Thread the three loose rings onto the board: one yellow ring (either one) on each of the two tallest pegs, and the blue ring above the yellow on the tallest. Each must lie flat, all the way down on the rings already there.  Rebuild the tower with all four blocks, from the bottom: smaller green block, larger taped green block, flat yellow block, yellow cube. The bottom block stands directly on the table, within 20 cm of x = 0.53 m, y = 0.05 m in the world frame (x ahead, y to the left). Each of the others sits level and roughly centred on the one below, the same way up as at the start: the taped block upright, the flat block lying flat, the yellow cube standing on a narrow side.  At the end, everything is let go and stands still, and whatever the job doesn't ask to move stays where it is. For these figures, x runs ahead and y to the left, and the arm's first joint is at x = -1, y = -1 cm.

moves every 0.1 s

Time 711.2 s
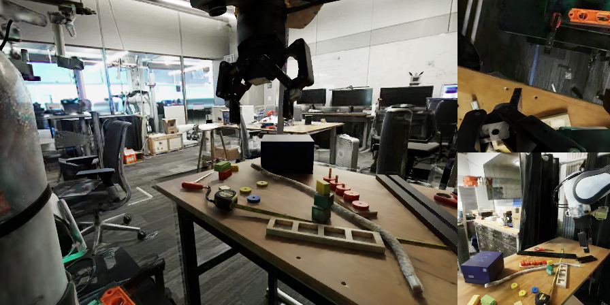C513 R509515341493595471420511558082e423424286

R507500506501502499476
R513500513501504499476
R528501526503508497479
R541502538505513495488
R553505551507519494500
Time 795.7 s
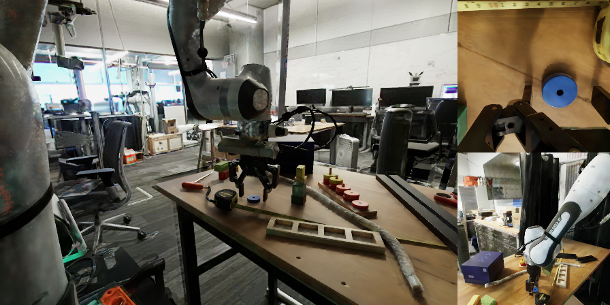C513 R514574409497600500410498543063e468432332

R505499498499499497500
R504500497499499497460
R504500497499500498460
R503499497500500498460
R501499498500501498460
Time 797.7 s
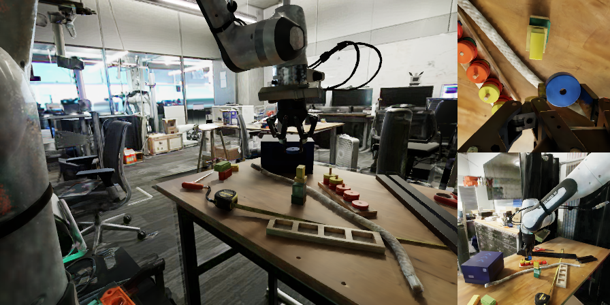C513 R546542416509599505410505544036e469431329

R582511532501495501490
R580521531501495501490
R578530530501495501490
R558537524500495502490
R540540518500495502490
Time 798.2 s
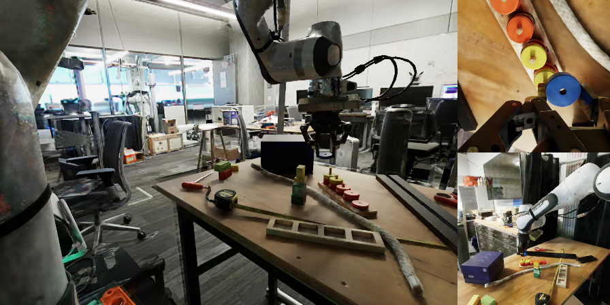C513 R571550424510599507410506542036e484444339

R522532512500496502490
R512521509500496502490
R508508506501496501490
R507500505501496501490
R505497504501496501490
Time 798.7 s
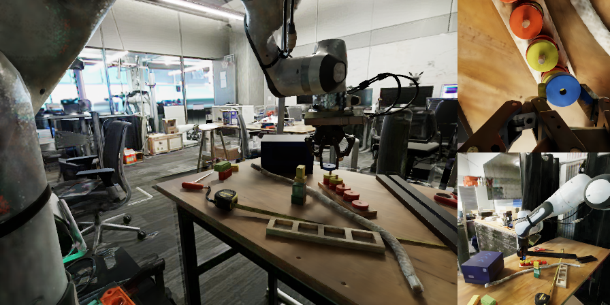C513 R575558426509599506409506542036e489451342

R505497504501497501490
R504499503501497501490
R503499502501497501490
R502500502500497501490
R502500501
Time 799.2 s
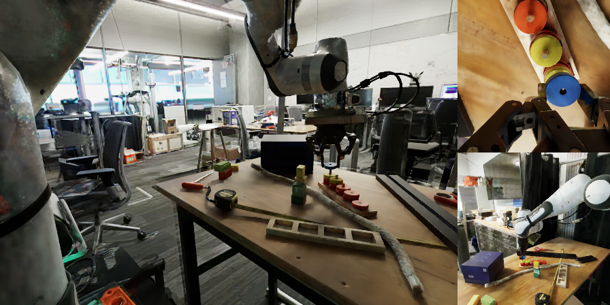C513 R576557427510599507408506540036e489451342

hold
hold
R498500501
R497500501
R497500501
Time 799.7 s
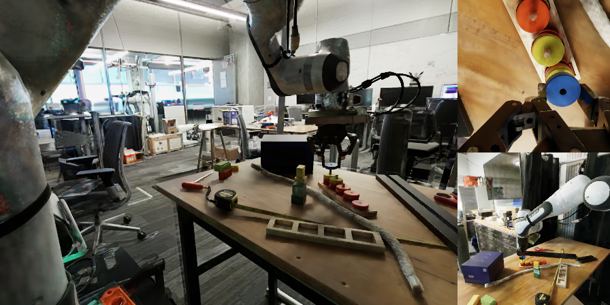C513 R576557427509599507408506539036e490452343

R498500501
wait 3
R498502501
R498505501
R497506502
R499506502
R500505502
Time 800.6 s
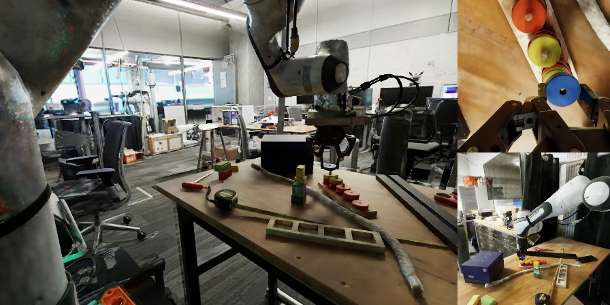C513 R575558427508599507408505539036e490452343

R502504503502501499490
R503504505502501498490
R504504506503500498490
R506504507503500497490
R505505506503500497490
R505506505502500497490
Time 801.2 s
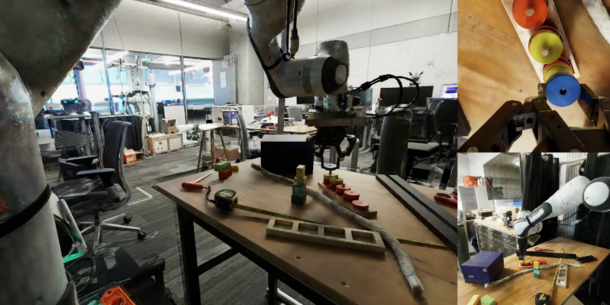C513 R576558428509599508408505539036e490453343

R504509503501500499490
R504510502500500500490
R504509501499500500490
R504509501498500501490
R502508500497500503490
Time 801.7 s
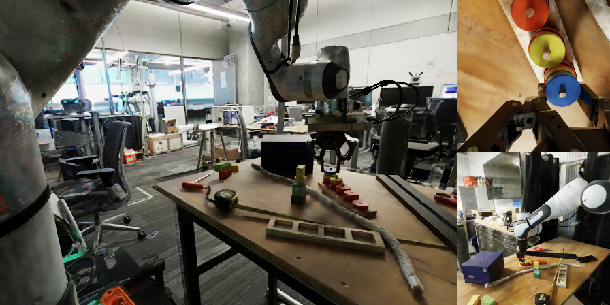C513 R576562428508599507408504539036e491455344

R502507500496500504490
R502507500496500504490
R502505501497500502490
R502504502
R502503502
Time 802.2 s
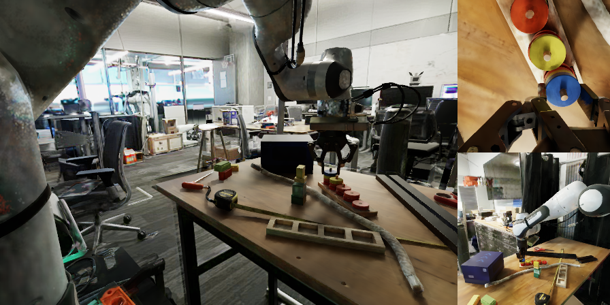C513 R576563427504600504408502539036e493458345

R502503502
R502503502
R501503501
R501503501
R501503501
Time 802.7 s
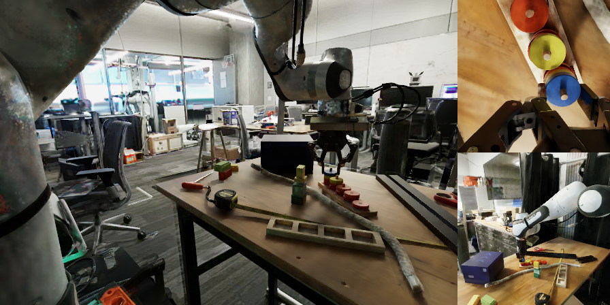C513 R576563428503600503408502539036e493458345

R501503500
R501503500
R501503499
R501503499
R501503499500500500514
R501502499500500500515
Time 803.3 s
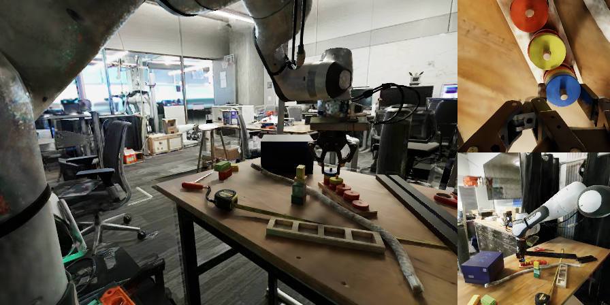C513 R576563428503600503408502539039e493458345

R501501499500500500514
R501499499500500500508
R501489500
R502479500
R501464499500500499533
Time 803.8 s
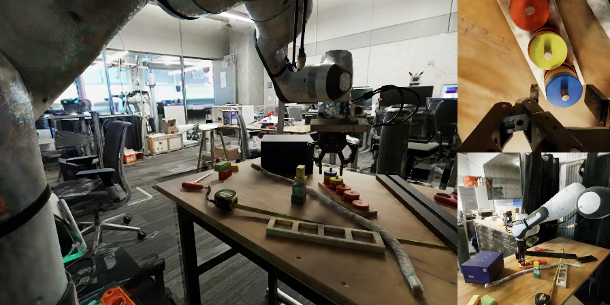C513 R577563429503600504408502539052e493459346

R499452497500500500533
R494442493500500500530
R490435489500500500521
R484441484500500500513
R480449481500500501505
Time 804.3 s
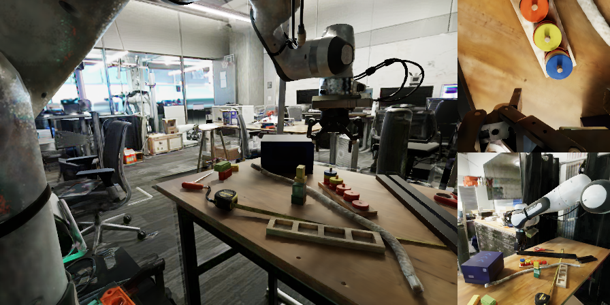C513 R578549429505600504408503539083e491454344

R478464481
R478476481
R481486483
R484491485
R487492487
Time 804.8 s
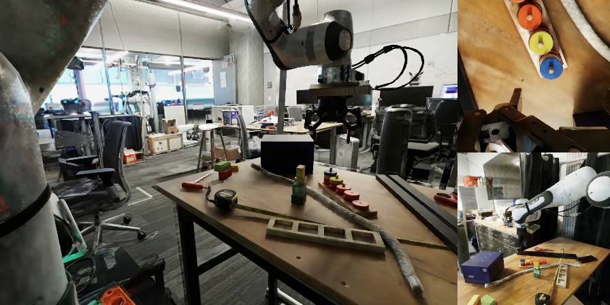C513 R575541427504600503408503539083e488449341

R489492488
R489491489
R490491490
R492494491
R494499494
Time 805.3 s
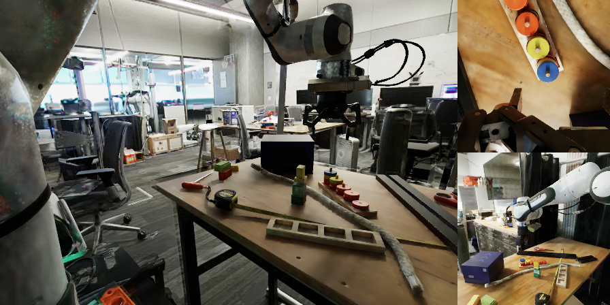C513 R573538424504600504408502539083e486446339

R496503497
R498505500
R501505503
R502503503
R503501503
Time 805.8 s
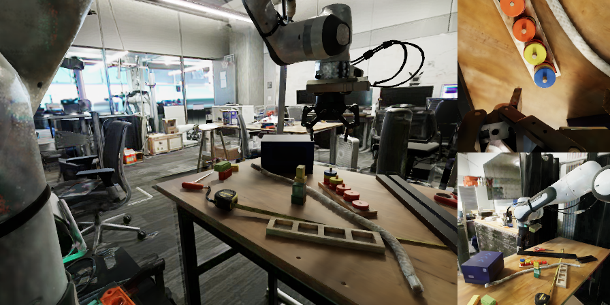C513 R571539423503600503408502539083e485445338

R503500503
R503501503
R503501502
R503501502
R503501502
R502501502
R502501502
R502501502
R502500502
R502500502
hold
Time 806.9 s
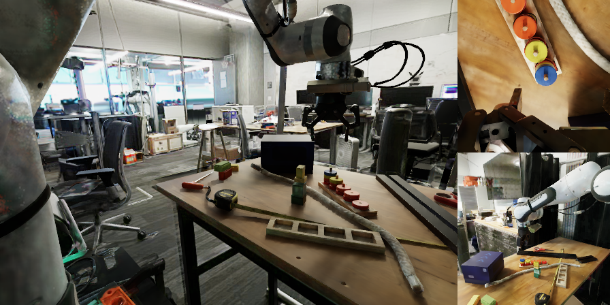C513 R572539424504600504408502539083e486446339

hold
hold
hold
hold
hold
R492500494499501500470
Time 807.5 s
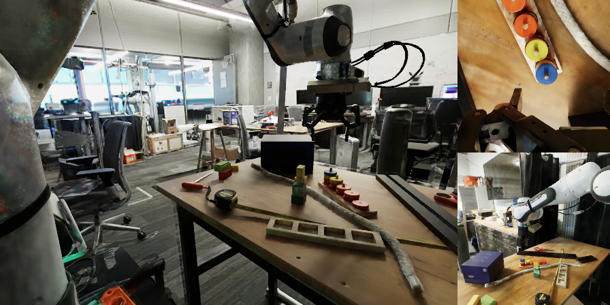C513 R572539424504600504408502539081e486445339

R486500489499501500470
R472500478498504501473
R459500467498506502482
R445499457498510502491
R435498449498513502500
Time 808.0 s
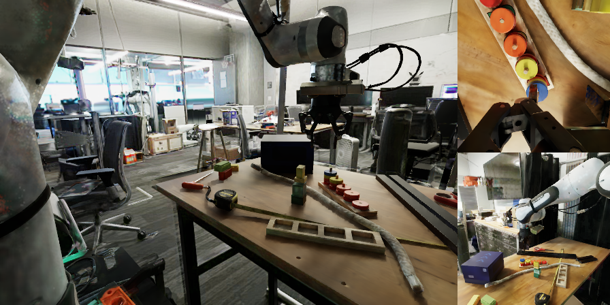C513 R566541420501600502409500541052e483442337

R435500449498512501500
R438503451499511501500
R451506461500509500500
R462509470500507499500
R475507479501505499500
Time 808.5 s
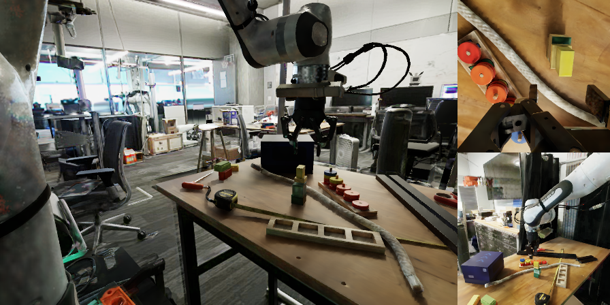C513 R550543407499600499413500549052e472432328

R482504486501504499500
R487501490501504499500
R490499492501504499500
R491498493501504499500
R491498493501504499500
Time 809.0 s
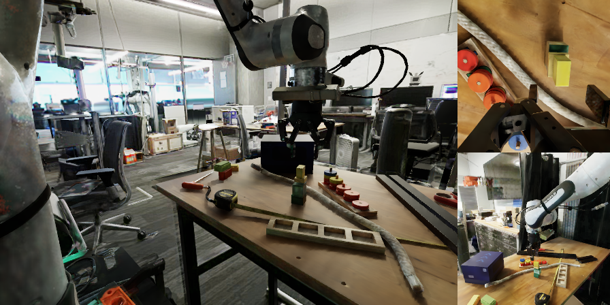C513 R548544405499600499413500550052e470431327

R491498493501503499500
R493499494
R495500496
R498501498
hold
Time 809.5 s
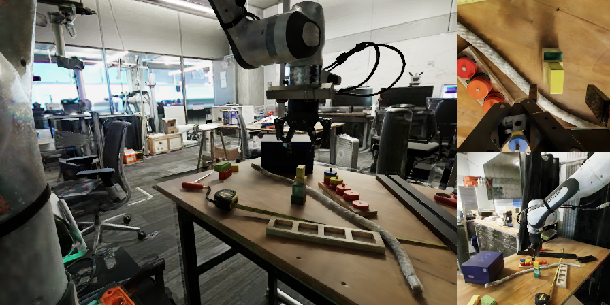C513 R545543404500600500414500552052e468429325

R502502500
R503501501
R503501501
R502501502
R502501502
R502501502
R502501502
R502501502
R502501502
R502501502
R502501502
R502501502
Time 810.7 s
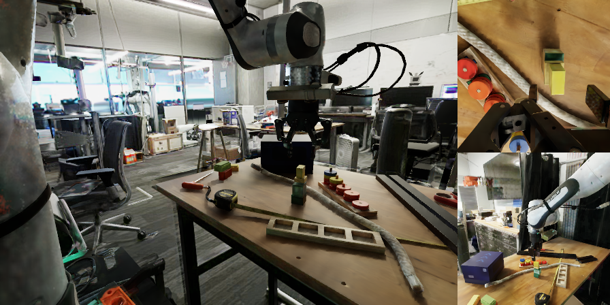C513 R546544403500600500415500552052e468429325

R502500502
hold
hold
hold
hold
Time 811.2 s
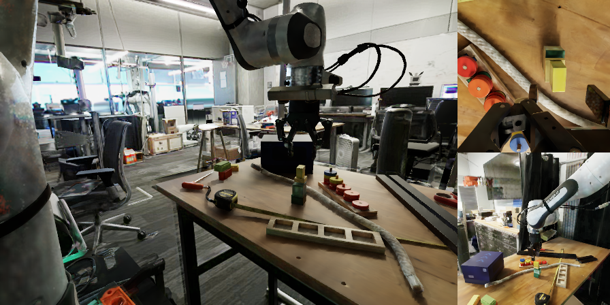C513 R546544404500600500415500552052e469430326

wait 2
R499514498
R499528498
R499538497
R499544497
R499535496
R499523496
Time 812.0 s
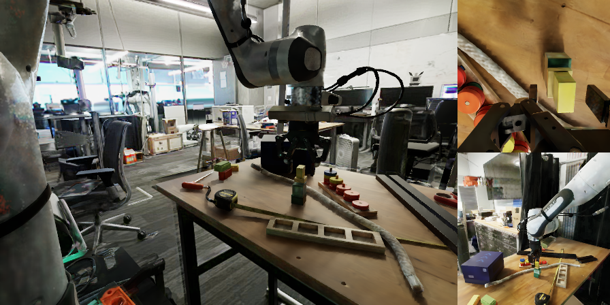C513 R546556404499600500415499552052e473433329

R499511496
R499503496
R499500496
R499500495
R498500495500499499460
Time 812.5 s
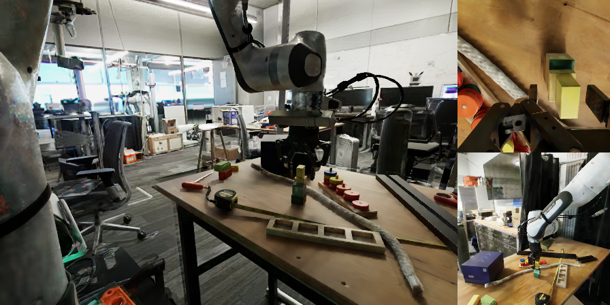C513 R546558404499600500415499552051e474434330

R498499495500499499460
R498498495500500499460
R498497496500500499460
R498496496499500499469
R498496497499500499475
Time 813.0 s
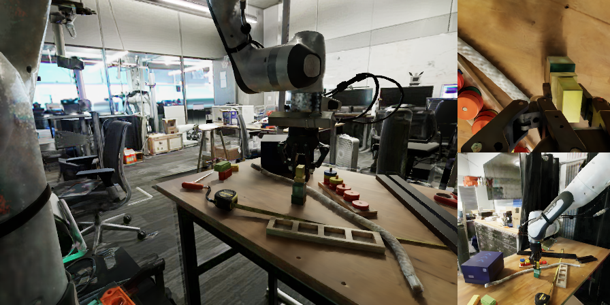C513 R546558403500600500414499552026e473433329

R499494498499500500475
R499491499500501500475
R499491500
R499491499
R498493498
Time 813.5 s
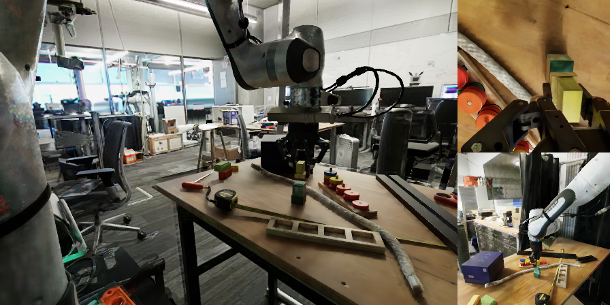C513 R546555403501600501414501551026e472432328

R497495497
R495498495
R493500494
R494501495
R495500497
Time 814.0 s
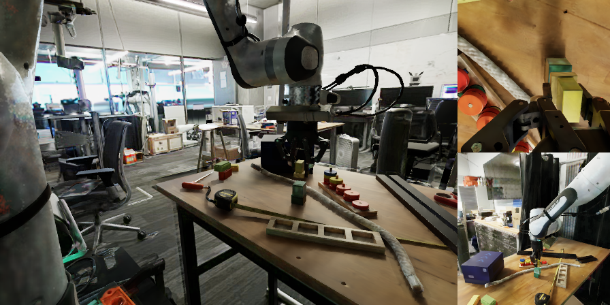C513 R545554402501600501414501551026e470431327

R497500498
R498500499
hold
hold
hold
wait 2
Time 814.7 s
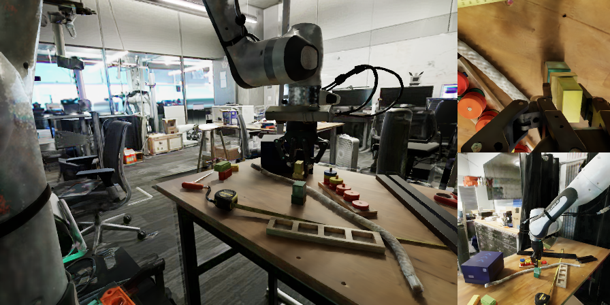C513 R544555401501600500414500551026e470431327

hold
R501499502
R501499502
R501499503
R501499502
R501500502
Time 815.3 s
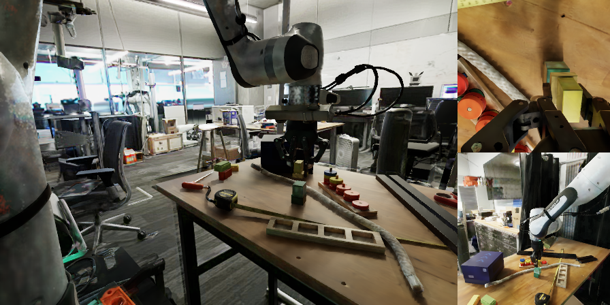C513 R544554401500600500415500552026e470431327

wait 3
R500504502
R500507502
R500507502
R500508502
R500508502
R500507503
R501507503
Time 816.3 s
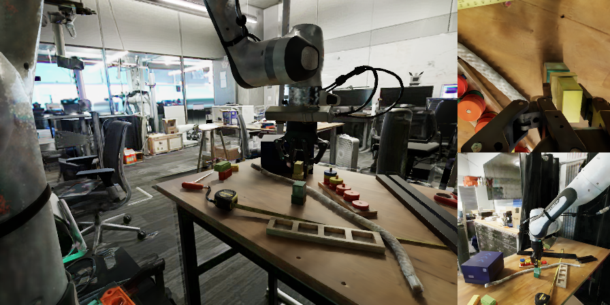C513 R544555401499600500415500552026e471431327

R501507503
R501507503
R501507503
R501508503
R502508503
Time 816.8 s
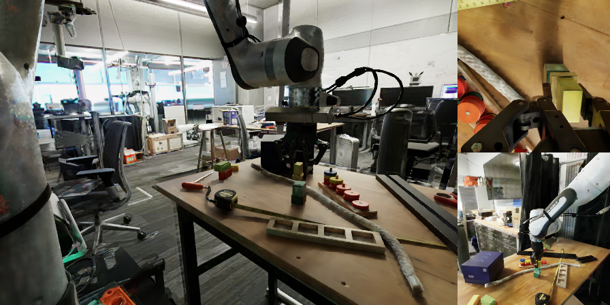C513 R544556401499600499415500552026e471431327

R502508504
R502508504
R502507504501499499525
R502507504501499499525
R503505504501499499525
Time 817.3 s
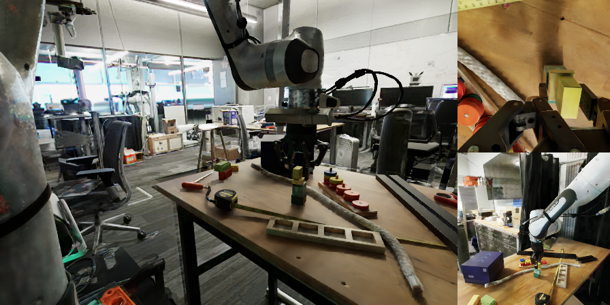C513 R544556401499600499415499552038e471432328

R503504504501499499517
R503497504501499499509
R503490504
R502475504501499499532
R500463502500499499532
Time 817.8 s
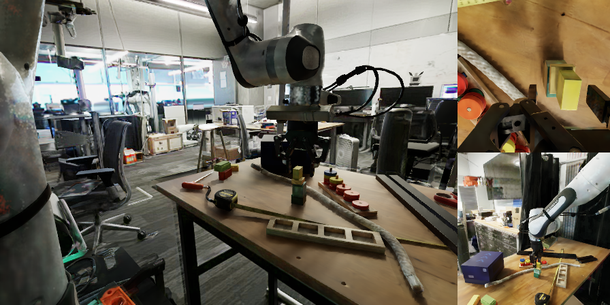C513 R545554402499600500415500552058e470431327

R498451500500499499529
R496445499500499499521
R490449495501499500512
R486456491
R484469489
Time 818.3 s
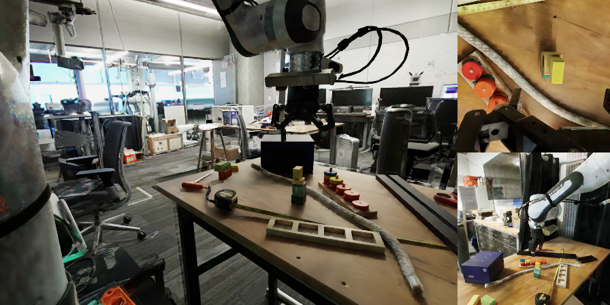C513 R544535401500600500415500553083e464427322

R484479488
R487490490
R490498492
R492502494
R494503495
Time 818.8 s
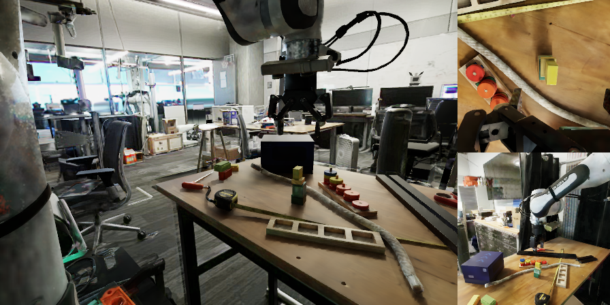C513 R542531399499600500415500553083e461426319

R494503496
R495502497
R496501497
R497500498
hold
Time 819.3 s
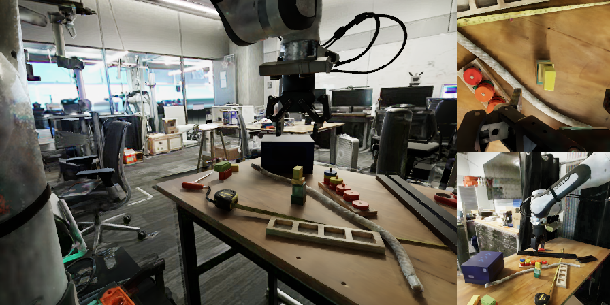C513 R540531398499600499415499552083e460425318

hold
R502500501
R502501502
R502501502
R501501501
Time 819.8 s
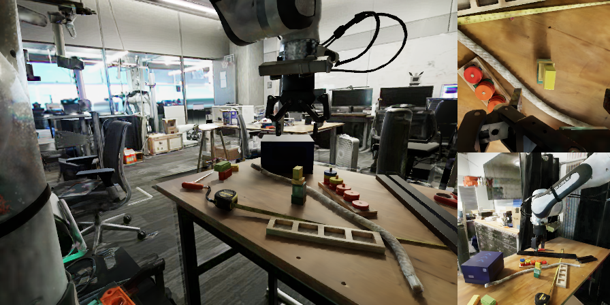C513 R540531398500600500414500552083e459425318

hold
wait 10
R504510503499500500470
R507519505499500500470
R510534506500500500473
R512547507499500499482
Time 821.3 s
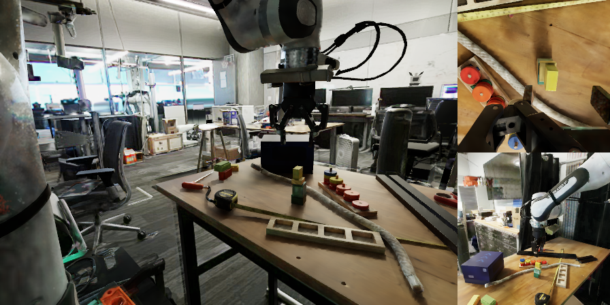C513 R541537399499600501414499552058e462426320

R510551505499500499489
R508551503
R506545501
R505539499
R504527498
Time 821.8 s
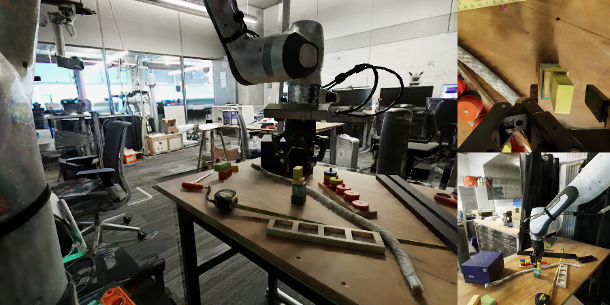C513 R543555401498600501415498552051e470430326

R504517497
R504507496
R503501496
R503499496
R503498495
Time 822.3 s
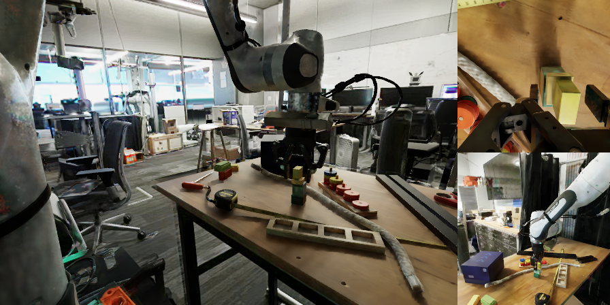C513 R543558401498600501415498552051e471432328

R502498495498500498460
R502498495498500498460
R501498495499500498460
R501498496499501499462
R500498497499501499471
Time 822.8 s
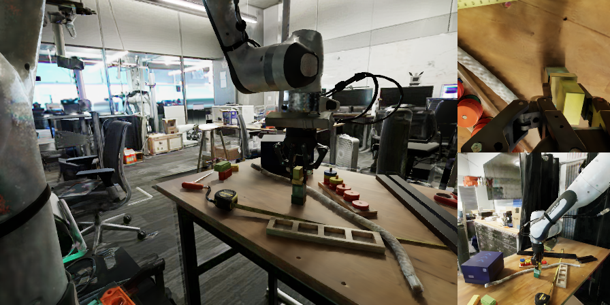C513 R544558400500600500414500551026e471432327

R498498497499501500475
R498494498500501500475
R497491499500501500475
R498490499
R497489499
